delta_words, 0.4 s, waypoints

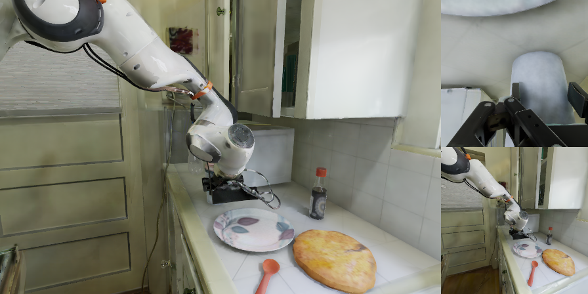R -5 321 801, -17 70 70, -97 0 -23, 58. Camera 376, 0 20 98, 100 0 0

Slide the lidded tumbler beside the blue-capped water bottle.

R left 20 down 5 away 68 tipnear 1 cw 1 open 1
